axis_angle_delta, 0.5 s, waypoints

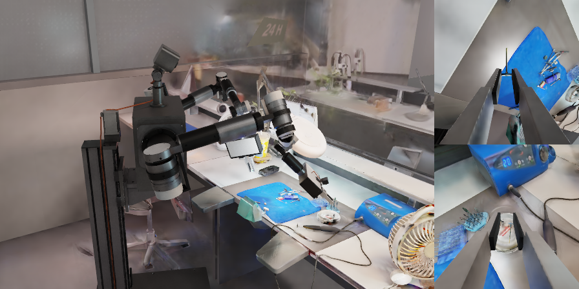R 723 -132 89, 69 -21 -69, -29 -96 -1, 16. L 484 211 93, 32 -5 -95, 82 -49 30, 13. Base. Camera 52 -1516 861, 14 93 -34, 99 -15 0

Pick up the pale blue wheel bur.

right position: 0.0 0.0 0.0; rotation: -0.44 -0.77 0.45 0.1; gripper: 1.6
left position: -2.9 -3.8 -2.1; rotation: -0.39 0.71 0.58 30.3; gripper: 0.7
